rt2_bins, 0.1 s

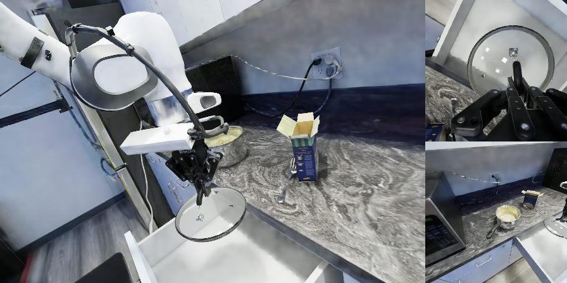R 417 -13 105, -4 -1 -100, -51 86 1, 14. Camera 270 -377 356, 46 81 -36, 77 -57 -30

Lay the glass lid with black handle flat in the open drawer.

0 121 145 125 128 129 124 255
